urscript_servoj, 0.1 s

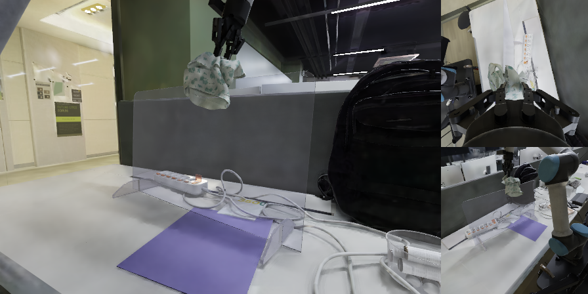R joints -199 -65 47 -60 -76 -98, 628 -16 481, -11 29 -95, 96 -20 -17, 35. Camera 14 -324 295, 88 45 -13, 45 -89 1
servoj([-3.4788, -1.1368, 0.8257, -1.0467, -1.3305, -1.7069])
rq_move(151)

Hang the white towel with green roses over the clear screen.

servoj([-3.4770, -1.1107, 0.7919, -1.0182, -1.3331, -1.7047])
rq_move(255)
